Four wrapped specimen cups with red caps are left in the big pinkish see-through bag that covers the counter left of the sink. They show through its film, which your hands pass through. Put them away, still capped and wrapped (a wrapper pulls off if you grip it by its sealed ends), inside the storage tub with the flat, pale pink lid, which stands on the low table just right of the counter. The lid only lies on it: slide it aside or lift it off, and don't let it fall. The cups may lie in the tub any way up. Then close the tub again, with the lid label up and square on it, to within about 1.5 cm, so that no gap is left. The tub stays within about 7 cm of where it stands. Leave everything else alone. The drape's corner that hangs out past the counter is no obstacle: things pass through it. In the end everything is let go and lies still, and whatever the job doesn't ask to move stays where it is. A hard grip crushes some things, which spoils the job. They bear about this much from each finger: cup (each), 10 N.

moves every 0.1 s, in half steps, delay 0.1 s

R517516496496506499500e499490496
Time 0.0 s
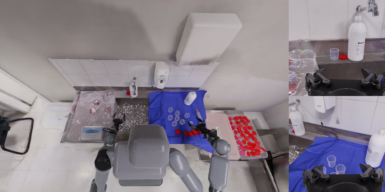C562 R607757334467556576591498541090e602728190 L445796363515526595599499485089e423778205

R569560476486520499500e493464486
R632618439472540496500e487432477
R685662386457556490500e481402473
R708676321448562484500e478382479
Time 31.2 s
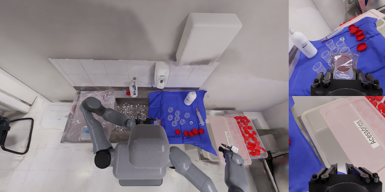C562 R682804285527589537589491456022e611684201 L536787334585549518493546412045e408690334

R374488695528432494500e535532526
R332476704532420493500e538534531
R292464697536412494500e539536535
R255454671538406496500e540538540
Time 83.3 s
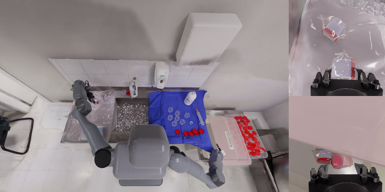C562 R703879278536591519533507406067e621747223 L369805399519598497530491405053e392700327

R462406479508496500500 L521446472504506491500
R459400472500486498500 L531442460505508489500
R461398471497478495500 L537442453505508489500
R465400474493472492500 L538444451505508487500
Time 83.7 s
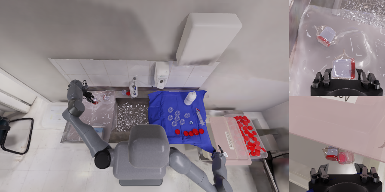C562 R696859277535590526540511409067e619731209 L372794392525597499526493404053e387686319

R472404471492468492500 L537448455505508487500
R482398480491474494500 L535448454505508489500e482444445
R492392482491482496500 L537444453507510489500e482446441
R492390490489476495500e491392494 L537442453507508487500
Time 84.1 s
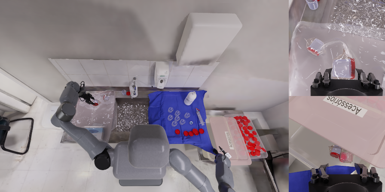C562 R690839274534590529557505418067e616713200 L379783383532595501520494402053e382674307

R489392487485468495500e492380507 L535444453505508487500
R485396482483464494500 L535444454507508489500
R487394485485464495500 L534444456507508489500
R491404484487472495500e478394518 L531450460504506491500
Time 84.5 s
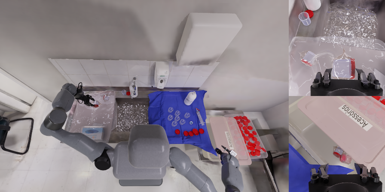C562 R687818274529591529575497434067e613693200 L385771374540592504514498401053e377666294

R495416487491480496500e481396529 L526458465503504495500
R496456483492490498500 L515476479
R503484484 L506492493e505488495
R501498494 Le507492504
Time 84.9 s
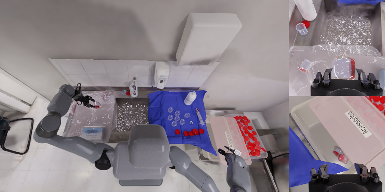C562 R685805273528592527582492444067e610678203 L389764368543590504512499401053e376663285

hold
hold
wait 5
L511506498e498502498
L536520494503502497500e495504495
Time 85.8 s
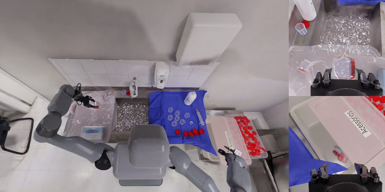C562 R685804272528592527582492444067e610678203 L389765368543590504512499401053e376662286

L573536486504506491500e488510489
L608546473505508487500e483514484
L637548463507510485500e482518482
L659544449508512483500e478520479
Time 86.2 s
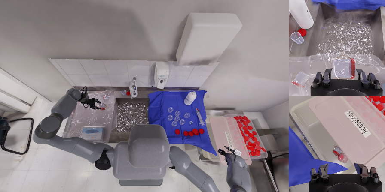C562 R685804272528592527582492444067e610678203 L405772366548587507509503400053e374664284

L672534438510514482500e479522477
L676520429512516482500e479522477
L669506421512516482500e480522477
L653494421512514482500e482520480
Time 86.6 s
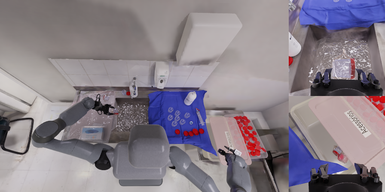C562 R685804272528592527582492444067e610678203 L438779356559580511502511401053e370668280

L629488426512512484500e485518482
L597486440511510488500e489514485
L559488458506508493500e492510490
L525492481e497504495
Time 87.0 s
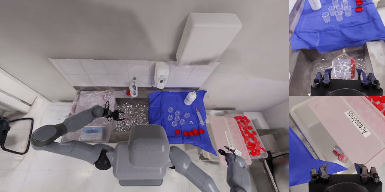C562 R685804272528592527582492444067e610678203 L460777344567573512497519402053e368671277

L507496497
hold
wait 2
L503502503e502500502
L512508511505500503500e508494518
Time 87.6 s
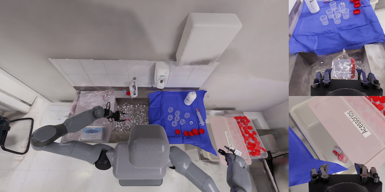C562 R685804272528592527582492444067e610678203 L463777342567573512496520402053e368672278

L524520522509500506500e519486541
L544528524511502507500e532484567
L565536523513506505500e542488587
L591540516514510503500e553498604
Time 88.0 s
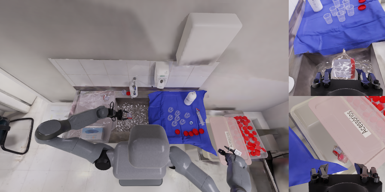C562 R685804272528592527582492444067e610678203 L469780348565574518496528404053e372670287

L616540503515512499500e560514616
L640536488514514491500e566532619
L655532465512516484500e570550618
L663522448509516479500e572564610
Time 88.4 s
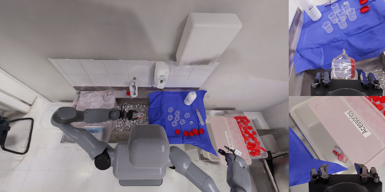C562 R685804272528592527582492444067e610678203 L494787350569569523490540409053e385674310

L662508436506514475500e573572596
L648494433504510474500e566574580
L623488433501508478500e556570562
L593484443498506479500e544556543
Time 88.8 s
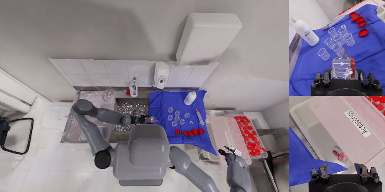C562 R685804272528592527582492444067e610678203 L525788340581555520491547412053e398686328

L555488463499504487500e527536525
L520496482e510516508
L505500495
hold
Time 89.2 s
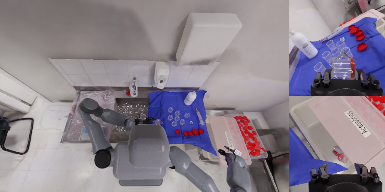C562 R685804272528592527582492444067e610678203 L535786334585549518492547412053e403693333

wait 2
R495500511500496498500e502502500
R486500544505484497500e507504504
R469500593513470495500e514510509
R444498641518456494500e521516515
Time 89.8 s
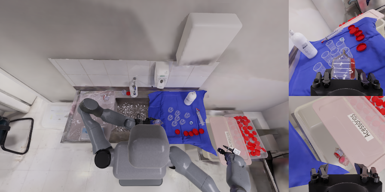C562 R684804277528591531586491450067e610678203 L535786333585549518492547412053e403693333

R408492674522442493500e528522521
R372482699528428492500e532526523
R330474702532418495500e535528528
R289462693534412495500e536530533
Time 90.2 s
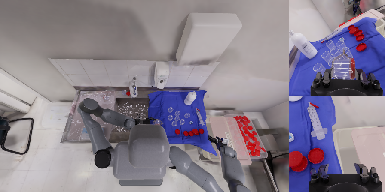C562 R664801312514582556599489491067e615682207 L535786333585549518492547412053e403693333

R252450666536406496500e535532535
R223442629537400498500e535534536
R218440581535400498500e534534538
R226442533531402497500e532532540
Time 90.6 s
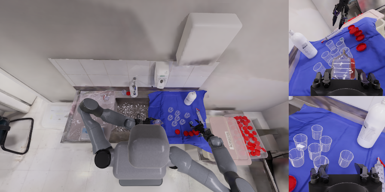C562 R614790341471565571582479553067e622688214 L535786333585549518492547412053e403693333

R246446491530406496500e528530539
R280454459528412496500e525526536
R318464441523424497500e521524533
R364474439519438496500e516520528
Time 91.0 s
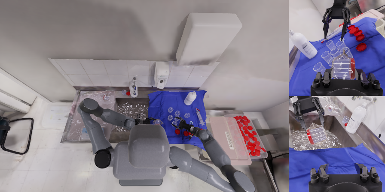C562 R566780337432554550533461586067e627693220 L535786333585549518492547412053e403693333

R405484446515452497500e512514521
R446490467509472498500e507510514
R478496489504490499500e503506507
R492496498
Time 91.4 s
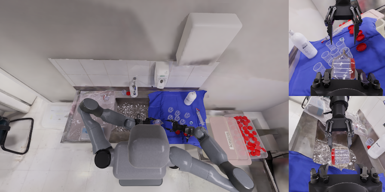C562 R550778328422552534507453588067e629695224 L535786333585549518492547412053e403693333

R496498499
hold
hold
hold
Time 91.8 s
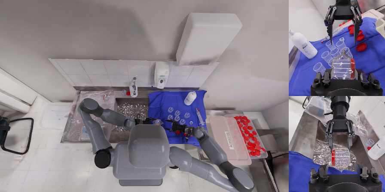C562 R549778328421552534506453588067e630696225 L535786333585549518492547412053e403693333

R475514511e513512525
R434540528e530532568
R417544524e533538581
R441522505497494503500e520524549
R478504497
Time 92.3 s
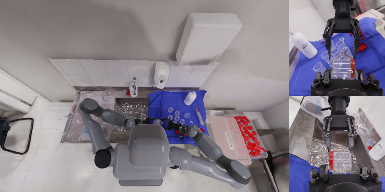C562 R539784332422552534507452588067e633700233 L535786333585549518492547412053e403693333

hold
hold
hold
R500502500500500500495
R500502500500500500495
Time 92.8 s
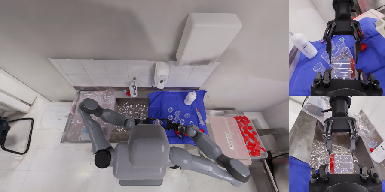C562 R538784332421552533506453588066e634701235 L535786333585549518492547412053e403693333

R500500500500500500495
R500500502500500500495
R500500502500500500495
R502500500500500500495
